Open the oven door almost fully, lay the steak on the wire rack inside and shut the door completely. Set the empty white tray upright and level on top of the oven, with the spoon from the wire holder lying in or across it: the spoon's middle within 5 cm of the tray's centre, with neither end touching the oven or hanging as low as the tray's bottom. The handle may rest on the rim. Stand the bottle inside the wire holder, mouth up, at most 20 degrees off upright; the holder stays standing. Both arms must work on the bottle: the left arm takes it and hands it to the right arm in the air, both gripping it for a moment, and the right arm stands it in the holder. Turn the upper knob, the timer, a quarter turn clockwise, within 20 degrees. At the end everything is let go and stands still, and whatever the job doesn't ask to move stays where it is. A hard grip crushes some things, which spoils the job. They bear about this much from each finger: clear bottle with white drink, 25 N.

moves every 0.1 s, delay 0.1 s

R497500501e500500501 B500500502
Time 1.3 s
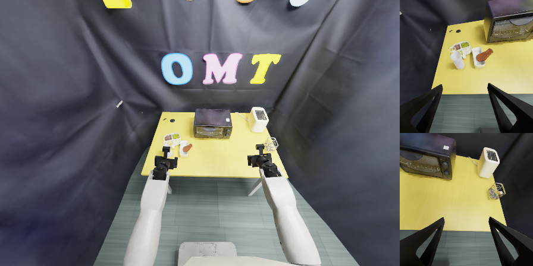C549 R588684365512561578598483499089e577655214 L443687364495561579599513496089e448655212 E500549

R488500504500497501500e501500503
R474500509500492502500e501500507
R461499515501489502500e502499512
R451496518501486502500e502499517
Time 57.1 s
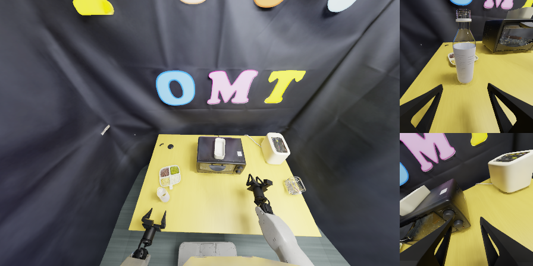C548 R591704342507524597590540483054e594646191 L435728297516520597599500484089e423635173 E500549

R524495489493501495500e514493488
R528494488490501495500
R532492486489500494500
R526494490493501495500
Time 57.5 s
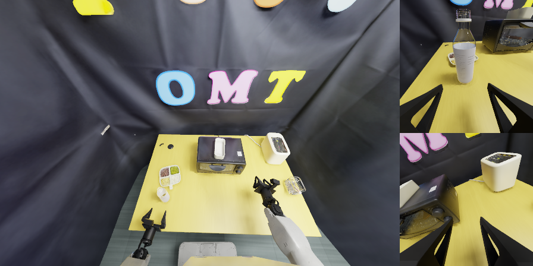C548 R600701338510535593593531479054e601643187 L435728297516520597599500484089e423635173 E500549

R526496490493501496500
R526498487490501496500
R533496484488501494500
R528496491493501495500
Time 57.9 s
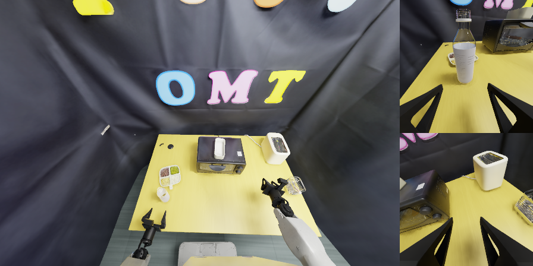C548 R610701334513544589594523474054e607640184 L435728297516520597599500484089e423635173 E500549

R525497492493500496500
R526501488490501496500
R534500485488501494500
R527498491493501495500
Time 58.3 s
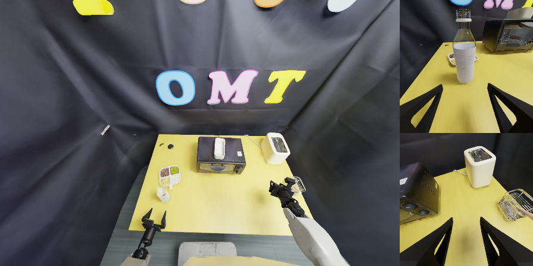C548 R620701330517554582595514471054e614636183 L435728297516520597599500484089e423635173 E500549

R525499491493501496500e510494498
R526502487490501496500e510494498
R535502484488501494500
R525500490493501495500
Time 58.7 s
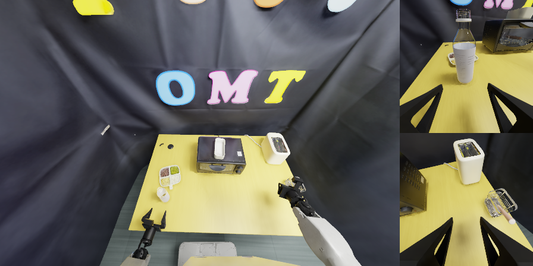C548 R633701326523564573595502469054e619633182 L435728297516520597599500484089e423635173 E500549

R526499491493501495500
R526502489490501496500
R528502487490501496500
R528497492493501495500
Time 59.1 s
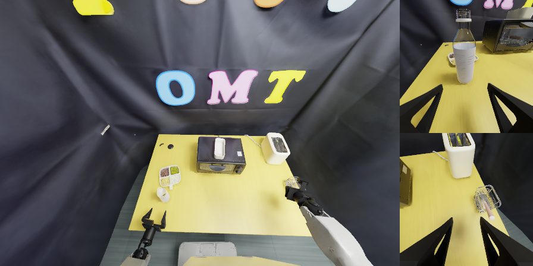C548 R641701322526570567595494469054e624631183 L435728297516520597599500484089e423635173 E500549

R522499492494501496500
R516502493494500497500
R513502493495500498500
R512500495496501498500e502498500
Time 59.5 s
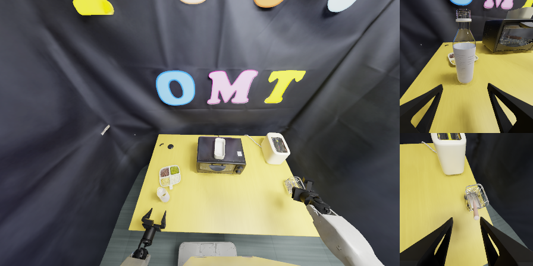C548 R649701320530573561594487469054e628628183 L435728297516520597599500484089e423635173 E500549

R511500495497501498500e501499500
R509501496
R508501496497500499500
R509501496497501499500
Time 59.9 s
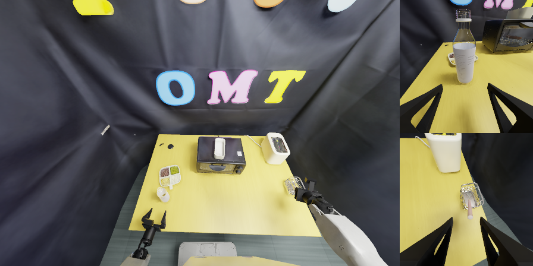C548 R652702318532575558594484469054e629628184 L435728297516520597599500484089e423635173 E500549

R509499497498501498500
R506499498
R502500499
hold
